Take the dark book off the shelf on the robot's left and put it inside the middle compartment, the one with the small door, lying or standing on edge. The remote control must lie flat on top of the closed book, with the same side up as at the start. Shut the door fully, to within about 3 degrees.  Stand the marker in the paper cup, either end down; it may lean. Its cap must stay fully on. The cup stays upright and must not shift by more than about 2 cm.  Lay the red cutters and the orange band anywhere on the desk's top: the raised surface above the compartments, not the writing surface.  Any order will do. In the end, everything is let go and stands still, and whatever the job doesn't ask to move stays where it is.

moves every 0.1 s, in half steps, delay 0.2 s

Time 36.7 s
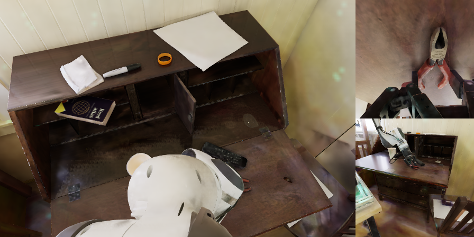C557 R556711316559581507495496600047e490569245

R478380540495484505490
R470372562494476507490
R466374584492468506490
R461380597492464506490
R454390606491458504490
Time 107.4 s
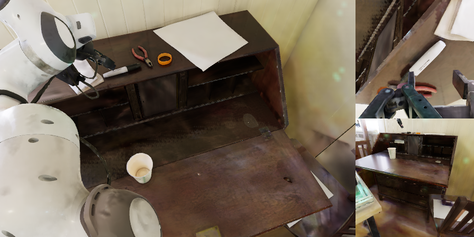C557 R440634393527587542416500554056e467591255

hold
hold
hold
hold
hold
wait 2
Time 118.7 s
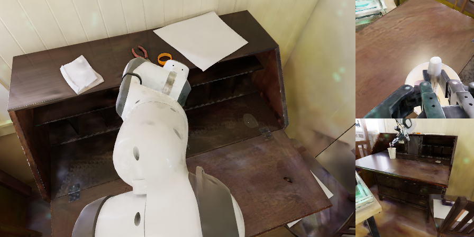C557 R465680322462566435412495547019e493582260

R497516497
R497512497
R499512498
R499512498
R499508496
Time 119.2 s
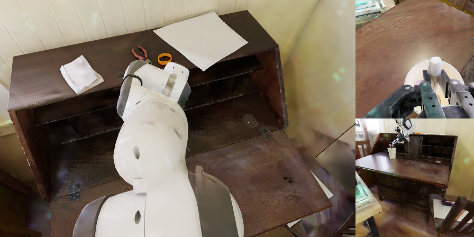C557 R465681322462566435412495547019e493583261

R500502494
R500496494
R499492496
R501492496
R500494498
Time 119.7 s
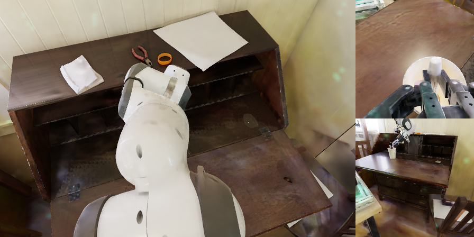C557 R465683322461566436412493547019e493583260

hold
hold
R502504500
R502504500
R504504501
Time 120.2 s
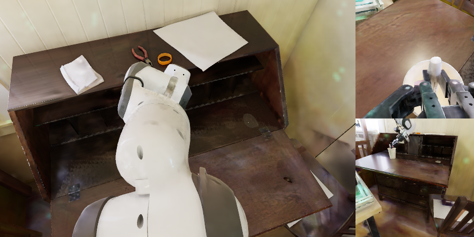C557 R465682321460566437412492547019e493581259

R504504501
R504504501
R504502501
R504502501
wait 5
R500502502500500500524
R500502502500500500524
R500502502500500500524
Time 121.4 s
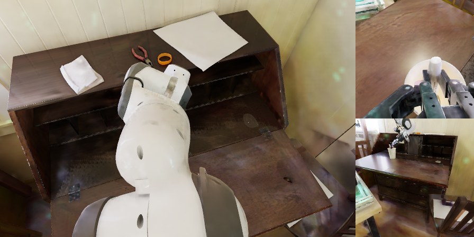C557 R465682321461566437412492547019e493581259

R500502502500500500515
R500502502500500500506
hold
hold
hold
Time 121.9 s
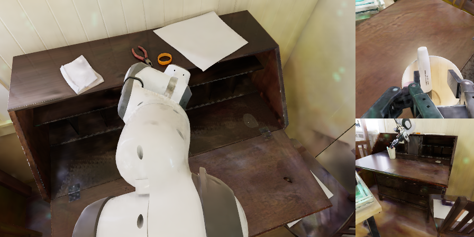C557 R465682321461566437412492547042e493581259

hold
hold
hold
hold
R500478502
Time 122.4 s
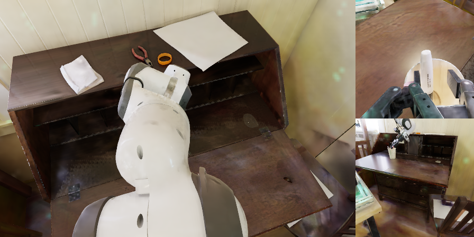C557 R465683321461567437412492547042e493581259

R500458500
R505430481498500500513
R511404455496500499513
R522380421496500499540
R530368392496502499534
R523396401496504499533
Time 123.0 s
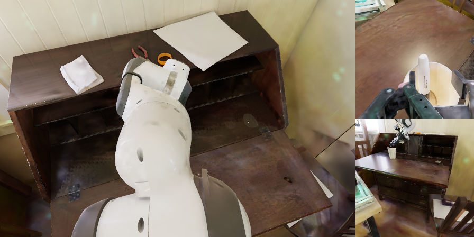C557 R466675321462568437411492545055e495577256

R521390392496504499525
R520382388494504499517
R513408406494502499508
R506436427
R503466447
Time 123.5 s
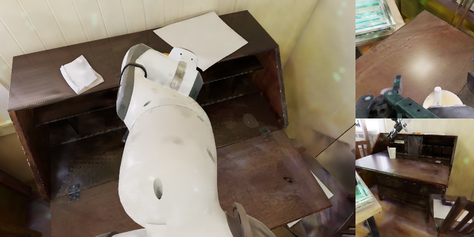C557 R470655309461568437411491545088e499566244

R500488459494502499500
R501496465492502498500
R499496471494502499500
R500492475
R500488484
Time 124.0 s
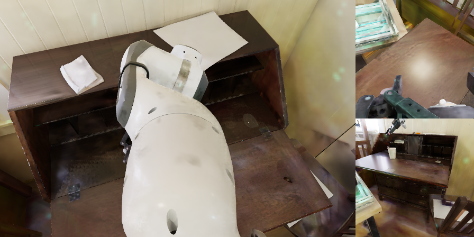C557 R471653304461567437412492546088e501562238

R501488490
R501490496
hold
hold
R499504504
